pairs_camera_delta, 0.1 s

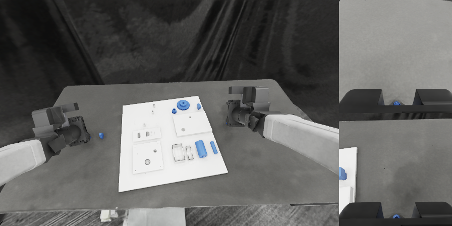R 255 35 615, 0 -14 99, 100 -2 -1, 9. L -343 100 594, -14 -12 98, 97 -20 11, 10. Camera 544, -2 -61 -79

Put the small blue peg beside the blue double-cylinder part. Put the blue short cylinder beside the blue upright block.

R: position x=+1 y=+1 z=+0 rotation rx=-0.4 ry=+0.0 rz=+0.0 grip=-9 | L: position x=-1 y=+2 z=-2 rotation rx=-0.1 ry=-0.2 rz=+0.6 grip=-10
